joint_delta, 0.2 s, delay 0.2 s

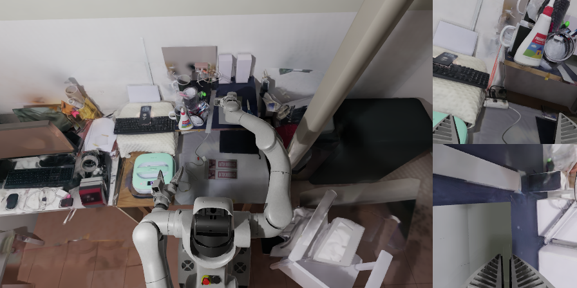R joints 53 -8 -126 -61 49 -40 12, 843 -73 393, 75 -1 -66, 66 -1 75, 8. L joints 125 -17 -8 -164 -16 23 -14, 346 245 362, 94 -4 -34, 8 -95 31, 119. Camera -183 -16 1597, 49 1 -87, 3 -100 0

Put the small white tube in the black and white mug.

R479503511519478509508522 L500500500500500500500501
